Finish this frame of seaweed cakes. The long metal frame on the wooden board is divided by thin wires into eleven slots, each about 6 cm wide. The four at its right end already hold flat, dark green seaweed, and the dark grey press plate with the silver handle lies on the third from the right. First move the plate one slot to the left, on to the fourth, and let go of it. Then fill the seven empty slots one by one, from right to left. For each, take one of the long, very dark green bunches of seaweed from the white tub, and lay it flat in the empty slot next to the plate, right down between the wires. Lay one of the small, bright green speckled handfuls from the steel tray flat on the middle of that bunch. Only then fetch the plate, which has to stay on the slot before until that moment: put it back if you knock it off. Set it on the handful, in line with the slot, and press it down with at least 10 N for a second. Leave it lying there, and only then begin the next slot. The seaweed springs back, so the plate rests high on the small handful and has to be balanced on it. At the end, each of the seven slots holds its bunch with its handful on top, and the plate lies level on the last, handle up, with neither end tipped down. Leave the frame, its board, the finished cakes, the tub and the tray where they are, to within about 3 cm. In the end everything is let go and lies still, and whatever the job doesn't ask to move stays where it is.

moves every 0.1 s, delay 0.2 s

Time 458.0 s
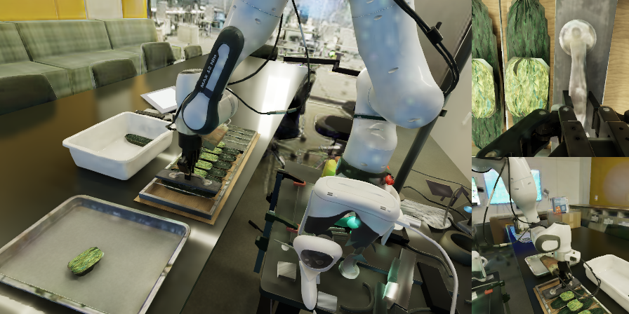C530 R478632437500600501473501404019e542476411

R499532499
R499532499
R499532499
R499532499
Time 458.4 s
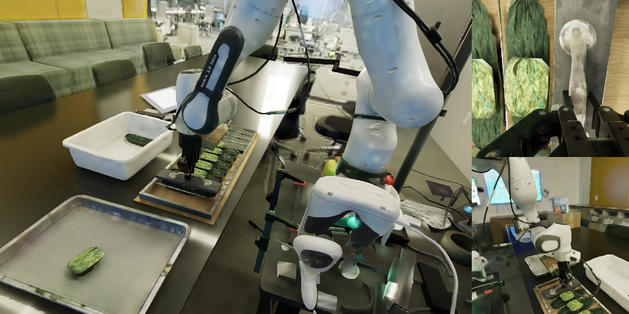C530 R477632437500600501473501404019e542476411

R499532499
R499532499
R499532499
R499532499
R499532499
R499532499
R499532499
R499532499
R499532499
R499532499
R499532499
R499532499
R499532499
R499511499499500500539
R499491499499500500539
R499491499499500500539
R500491499499500500529
R503486498499500500521
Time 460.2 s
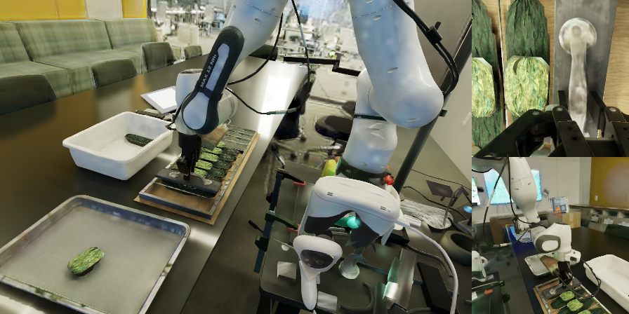C530 R477632437500600501473501404033e542476411

R505481497499500500512
R506469498500500500500
R507458498501501500500
R503453504501501501500
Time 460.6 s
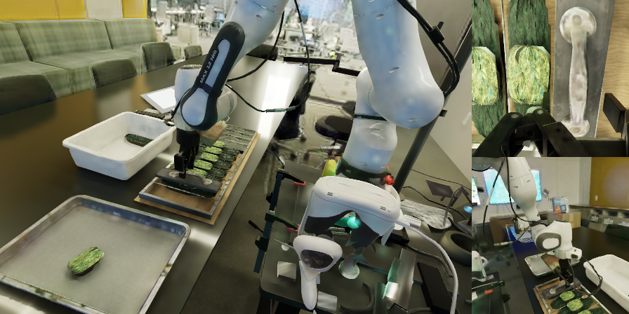C530 R475629438498600502473501404059e544475411

R499452509501502502500
R494463518501502502500
R490476525501502502500
R484488530501501501500
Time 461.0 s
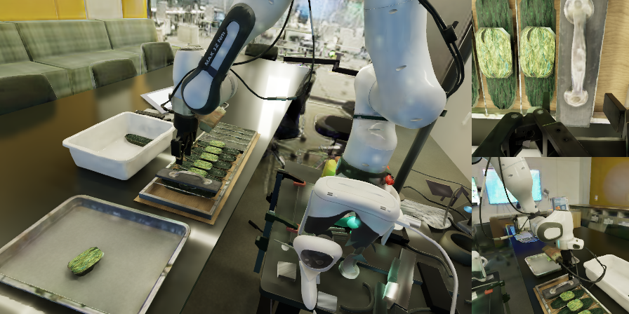C530 R471616441494600505473503404059e550469410

R479497533501501500500
R475502536502500500500
R473507538502499500500
R472510539502499500500
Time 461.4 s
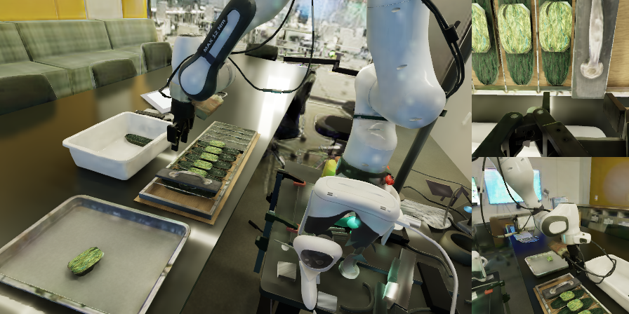C530 R467610448491599507470504405059e552468411

R471511539502498500500
R470510539501498500500
R469510538501498500500
R469510537500499500500
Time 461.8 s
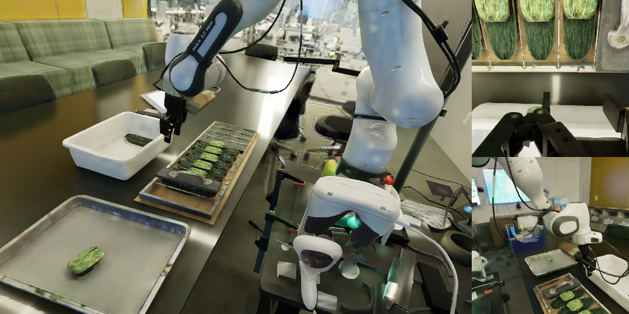C530 R457609461488599511468507405059e547473414

R468510536500499500500
R468511535500499501500
R467511535500498501500
R467512535500498501500
